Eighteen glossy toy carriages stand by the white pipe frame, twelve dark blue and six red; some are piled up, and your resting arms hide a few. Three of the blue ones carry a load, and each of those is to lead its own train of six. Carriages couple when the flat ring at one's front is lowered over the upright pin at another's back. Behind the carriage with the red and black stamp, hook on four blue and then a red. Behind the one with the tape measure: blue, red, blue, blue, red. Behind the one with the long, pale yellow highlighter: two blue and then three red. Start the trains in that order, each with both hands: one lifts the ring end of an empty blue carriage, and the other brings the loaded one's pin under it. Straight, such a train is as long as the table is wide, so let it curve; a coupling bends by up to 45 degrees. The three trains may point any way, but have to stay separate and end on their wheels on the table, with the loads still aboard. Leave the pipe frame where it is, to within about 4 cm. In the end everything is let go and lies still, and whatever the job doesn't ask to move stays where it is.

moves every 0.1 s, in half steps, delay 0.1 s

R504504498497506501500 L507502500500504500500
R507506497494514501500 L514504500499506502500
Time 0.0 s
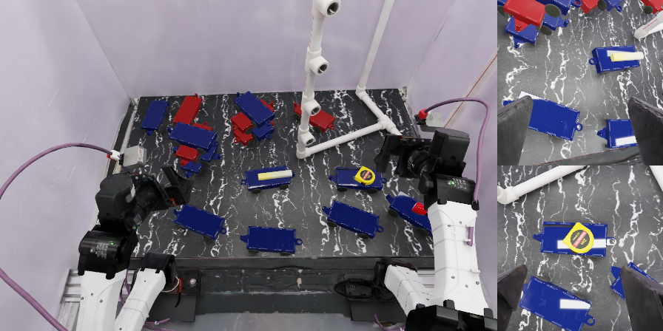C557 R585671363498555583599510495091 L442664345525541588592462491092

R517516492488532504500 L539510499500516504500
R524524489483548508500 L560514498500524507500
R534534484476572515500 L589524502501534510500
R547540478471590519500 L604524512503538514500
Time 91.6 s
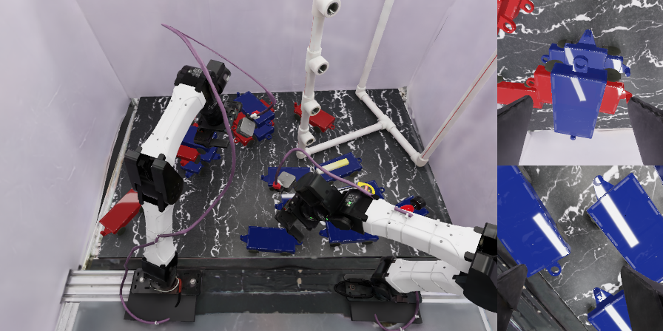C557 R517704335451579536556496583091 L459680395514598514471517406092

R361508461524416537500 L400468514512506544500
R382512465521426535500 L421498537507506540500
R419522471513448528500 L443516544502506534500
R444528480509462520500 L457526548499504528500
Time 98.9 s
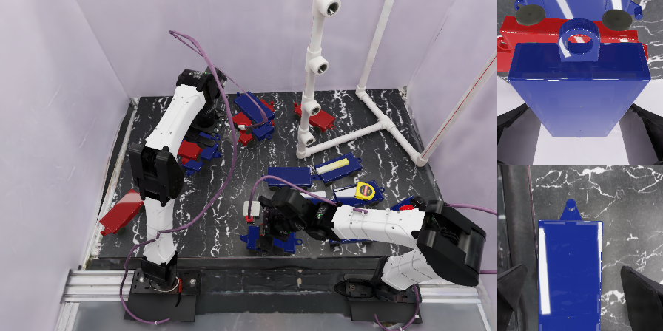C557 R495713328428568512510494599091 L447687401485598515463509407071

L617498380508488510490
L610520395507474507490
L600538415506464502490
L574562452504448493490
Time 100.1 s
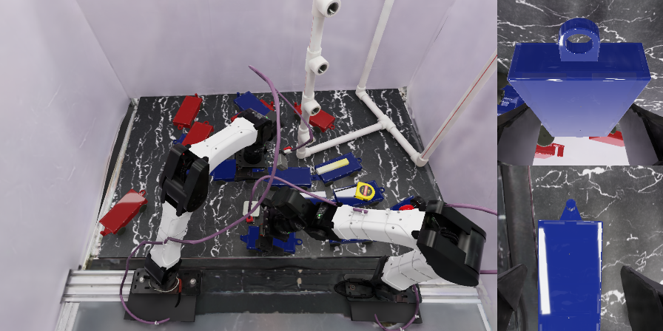C557 R495713328428568512510494599091 L478712380485599508502508400071

L504558498493496503490
L502538497
L501524498
L501516498
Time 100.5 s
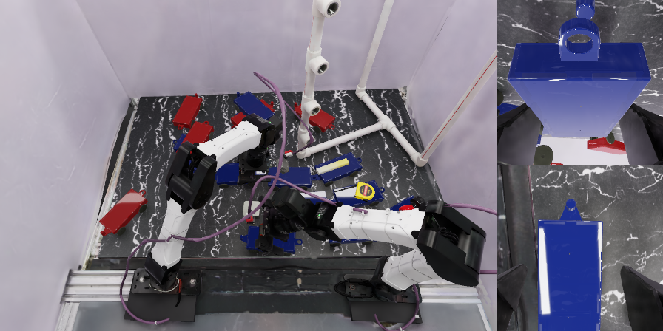C557 R495713328428568512510494599091 L479719381484599506503506400071

L501514498
L501514498
L501514498
L499514497
L498512496
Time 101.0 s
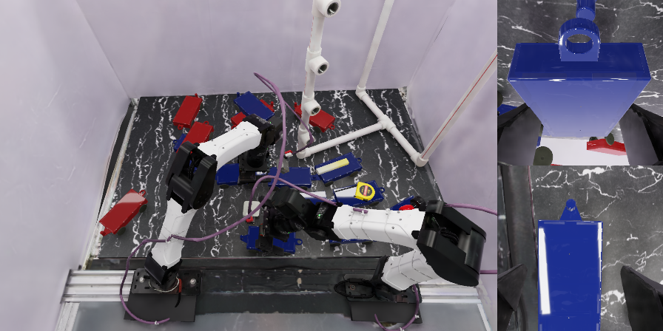C557 R495713328428568512510494599091 L479719381485599506504507400071

L498508496
L498504499
hold
hold
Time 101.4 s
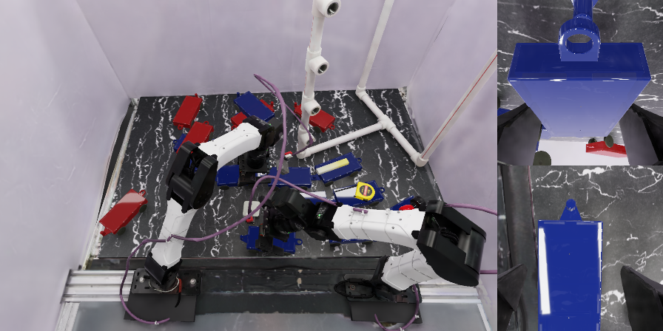C557 R495713328428568512510494599091 L479721381485599505504506400071

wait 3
L498502499
L497506498499500502490
L497508498
L497508498
L496506500
L497504501
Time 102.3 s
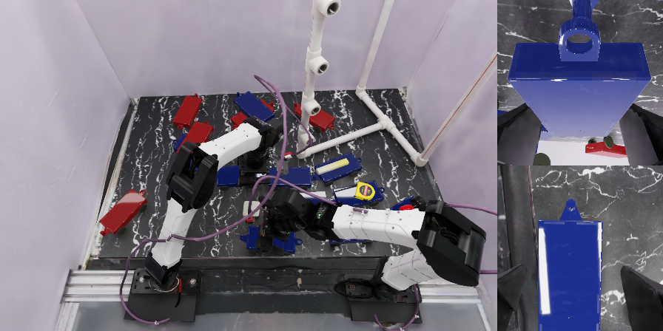C557 R495713328428568512510494599091 L479722381484599505504505400071

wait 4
R500510500498502499500 L498506499496500502490
R502520501496502495500 L497512498
R503532499494502491500 L496518495495500504490
R506546499491502487500 L496516495495500504490
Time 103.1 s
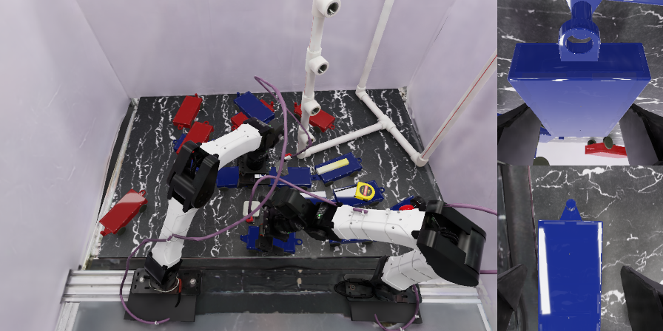C557 R495713328428569512510494599091 L478723381483599504504504400071

R507552497490502486500 L498514496
R507552497491502487500 L498514496495500504490
R506544499493502488500 L499510497
R506538499494502491500 L498504499
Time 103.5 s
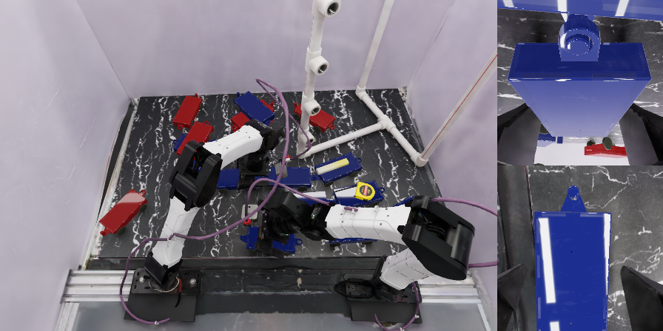C557 R497720327433574509510497599091 L478726380482598501504502400071

R503528499494502494500 L502498501
R502520501 L502496501
R499516502 L502496501
R499512502 L502496501
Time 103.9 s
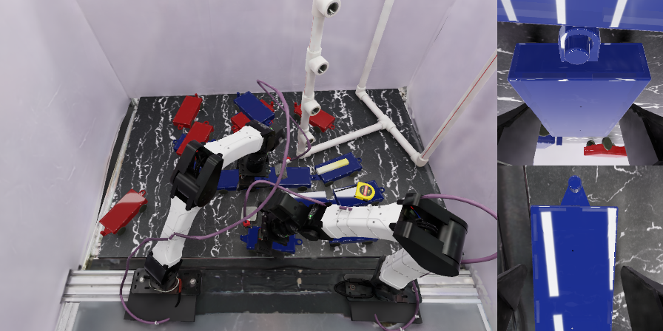C557 R497723327435576507510499599091 L478727380481598501504502400071

R499512502 L502496501
R499510502 L502496501
R499510502 L502496501
R499510502
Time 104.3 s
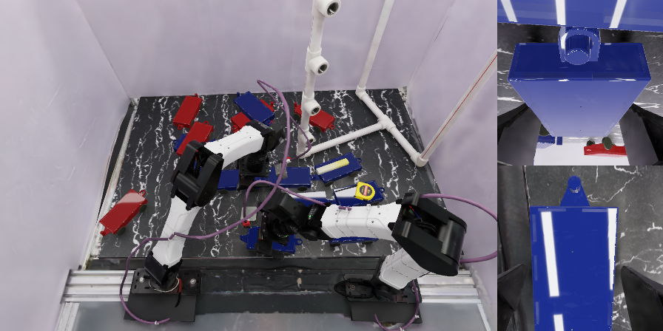C557 R497723327435576507510499599091 L478727380481598501504501400071

R500506500
hold
hold
hold
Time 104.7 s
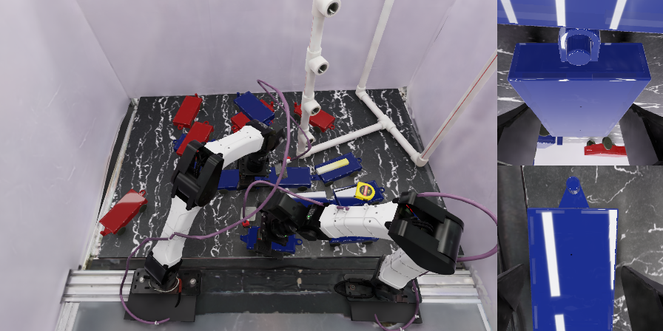C557 R497724327435576507511500599091 L478727380481598501504501400071

hold
R504502498
R504502498
R504502498
R504502498
R504502498
R502502497
hold
R504502498
hold
R503502499
R502502497
hold
R501502498501498498467 L500498500501500498523
R501500498501498498467 L500498500501500498523
R500500500501498498476 L500498500501500498520
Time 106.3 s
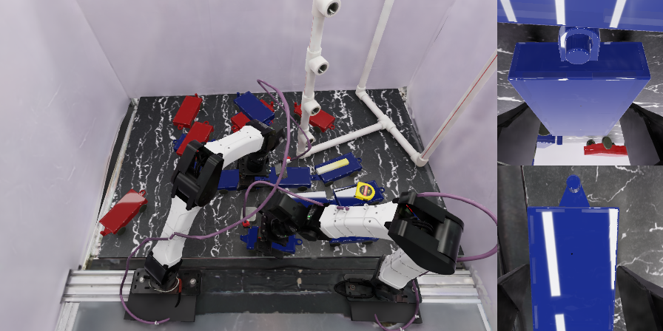C557 R497724327435576507511500599077 L478727380481598500504501400081

R502500501501500498488
R502500501501500498488
R500500500500500500488
hold
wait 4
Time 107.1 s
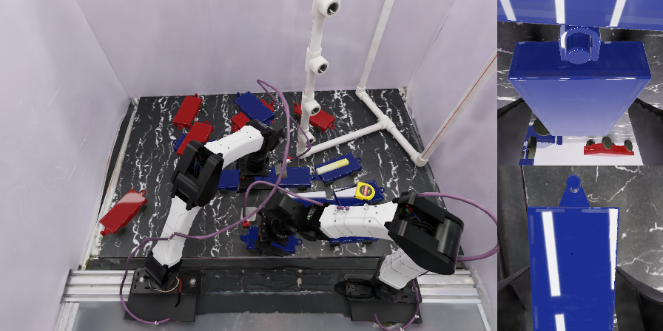C557 R497724327435576507511500599071 L478727380481598500504501400092

hold
hold
hold
hold
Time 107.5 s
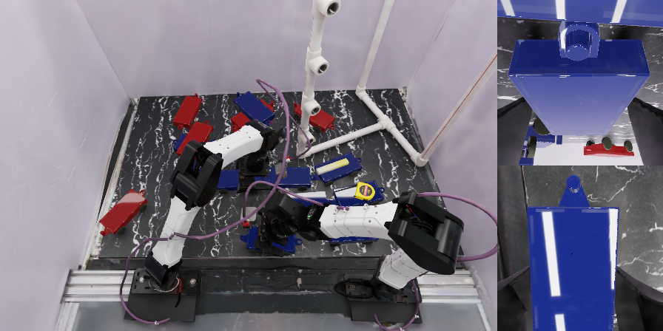C557 R497724327435576507511500599071 L478726380481598501504502400092

hold
R499488502503500502490 L502490501503500499500
R496476502504500505490 L503478502505500496500
R491456506509500513490 L506452506510500492500
R486434510511500519490 L508432510515500488500
R487422513513500520490 L505424510515498488500
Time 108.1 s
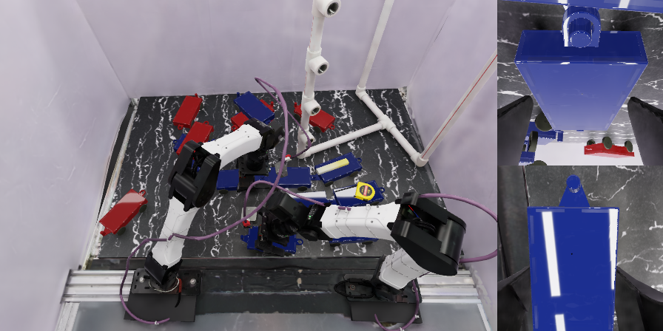C557 R497723327435575508511499599071 L478723381484599503505504400092

R494422510511498516490 L502424508512498489500
R520422510511492512490 L478420519507480485500
R544416514515486510490 L459414531501464479500
R557414518517480511490 L429396554504440467500
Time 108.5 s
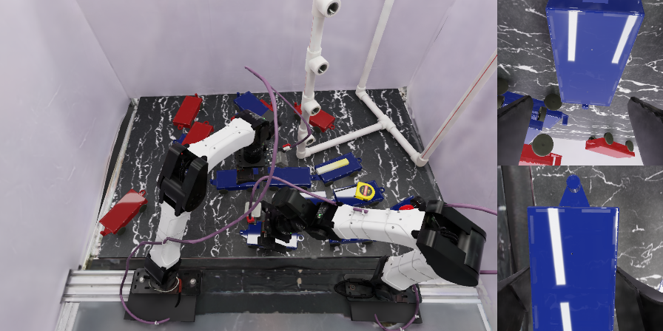C557 R499713328430571511510495599071 L478712383491599510508510401092

R564422515520474510490 L407382566508422458500
R556460505516472508490 L397376567513412454500
R549494498514472504490 L401376565518408450500
R531526492509476504490 L417396559520414454500
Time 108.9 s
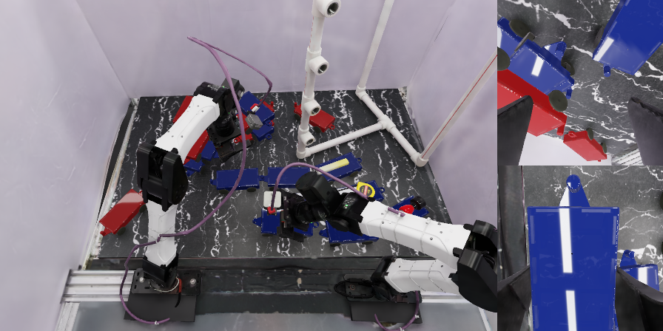C557 R509703332426566513505487599071 L461695394505599516547512413092

R520550487503480502490 L431414556523420457500
R508552488498484499490 L447442554523430465500
R493544496497488498490 L456458557527436470500
R484530502497490501490 L469488559528448475500
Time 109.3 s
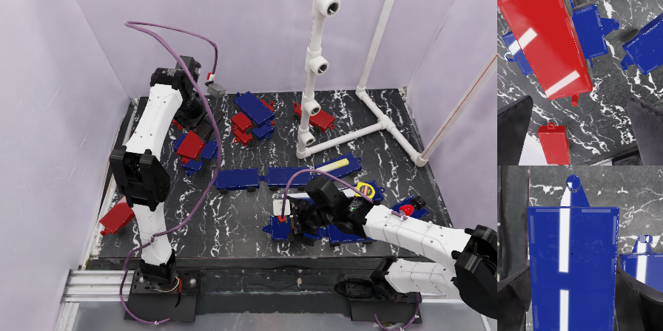C557 R515711330428569507498488599071 L446683401513595529580508440092

R486522503497494501490 L474514555527454480500
R487508501500494504490 L484538547521468485500
R486500503501496506490 L496546547519478489500
R486498503503496507490 L505546548514488493500
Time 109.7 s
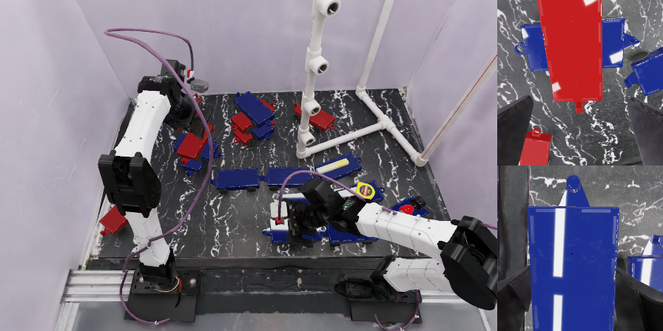C557 R514715330430571504496491600071 L441687404512592538591505458092

R487496501503496507490 L507546545509492494500
R489498502503496507490 L507534540507496497500
R489498502501496506490 L506534535502496497500
R492498502501496506490 L506534528
